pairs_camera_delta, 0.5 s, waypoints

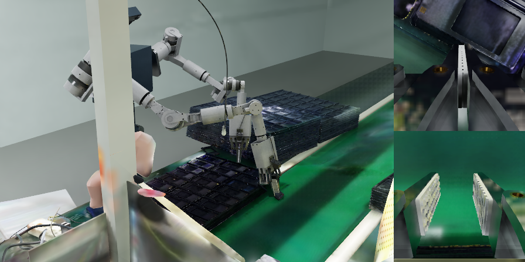R 284 222 1658, 24 96 13, -64 26 -72, 30. L 185 125 1982, -4 100 3, -99 -5 15, 0. Camera 849, 0 -94 -34

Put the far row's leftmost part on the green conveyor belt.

R: position x=+4 y=-5 z=+11 rotation rx=+0.2 ry=-0.8 rz=+0.2 grip=+41 | L: rotation rx=+0.1 ry=+0.1 rz=+0.0
